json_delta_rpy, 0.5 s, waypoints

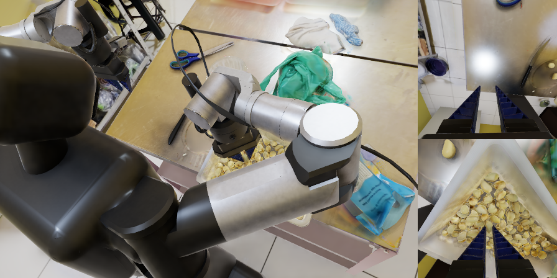R 260 -157 52, 0 0 -100, 74 -67 0, 15. L 301 295 129, 0 1 -100, 17 -99 -1, 37. Camera 29 -436 814, 27 46 -85, 48 -83 -29

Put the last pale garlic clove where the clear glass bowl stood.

{"right": {"position": {"x": -0.1, "y": 2.0, "z": 24.8}, "rotation": {"roll": 0.0, "pitch": -0.2, "yaw": -0.1}, "grip": 0.00}, "left": {"position": {"x": -0.1, "y": 0.1, "z": 0.0}, "grip": 0.37}}
